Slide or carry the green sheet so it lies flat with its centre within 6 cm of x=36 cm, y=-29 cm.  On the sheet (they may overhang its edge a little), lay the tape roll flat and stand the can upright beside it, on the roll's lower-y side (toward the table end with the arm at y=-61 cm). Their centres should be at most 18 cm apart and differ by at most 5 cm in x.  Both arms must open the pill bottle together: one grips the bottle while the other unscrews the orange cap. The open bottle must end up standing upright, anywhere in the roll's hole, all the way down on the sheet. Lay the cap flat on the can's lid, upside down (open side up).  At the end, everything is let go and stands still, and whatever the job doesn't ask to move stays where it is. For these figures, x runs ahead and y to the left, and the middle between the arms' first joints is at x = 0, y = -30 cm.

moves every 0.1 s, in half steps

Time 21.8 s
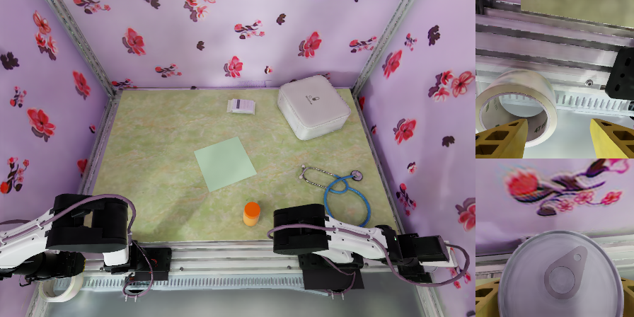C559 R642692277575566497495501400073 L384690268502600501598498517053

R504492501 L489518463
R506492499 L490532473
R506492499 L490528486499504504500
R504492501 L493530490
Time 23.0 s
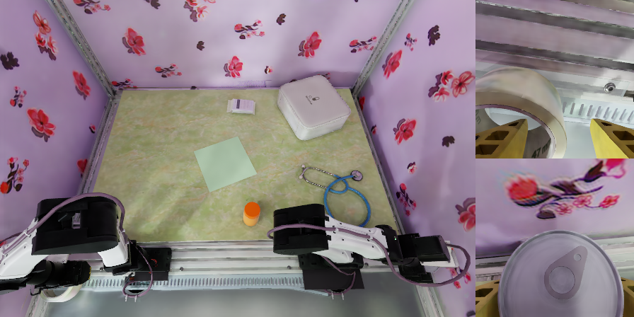C559 R642691277576565497495501400073 L383702264501600501598499517053

L496512495
L495506494
L495502494
L496502495
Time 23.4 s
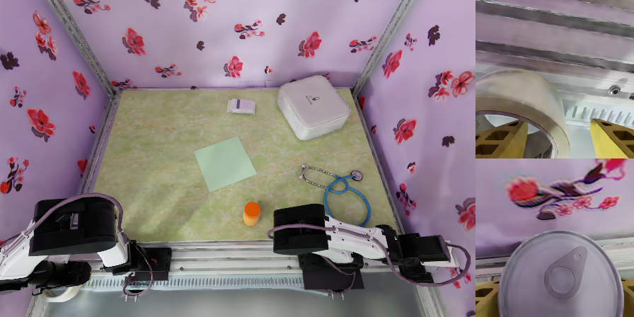C559 R642691277576565497495501400073 L383703264500600500598500517053

L498500496
hold
hold
hold
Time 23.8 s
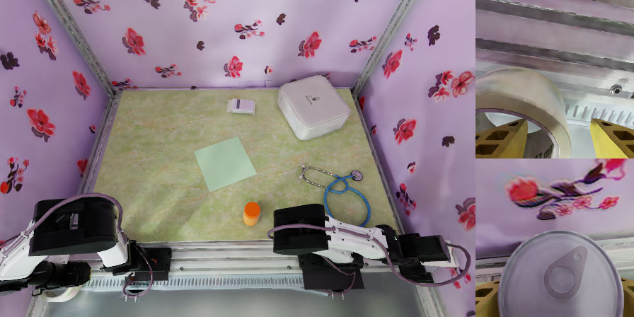C559 R642691277576565497495501400073 L383703263500600500598500518053

hold
hold
hold
R499496502499498502490 L503506492500500500490
R499490504500496500490 L504512483501500498490
